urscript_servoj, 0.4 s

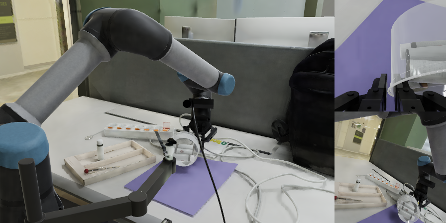R joints -194 -36 66 -75 -120 -207, 587 -136 69, -72 -33 -61, -43 90 0, 8. Camera -352 -606 566, 79 51 -33, 54 -84 0
servoj([-3.3869, -0.6307, 1.1509, -1.3045, -2.0947, -3.6061])
rq_move(232)

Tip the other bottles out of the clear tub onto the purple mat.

servoj([-3.4120, -0.6489, 1.2192, -1.2782, -2.1426, -3.5802])
rq_move(254)
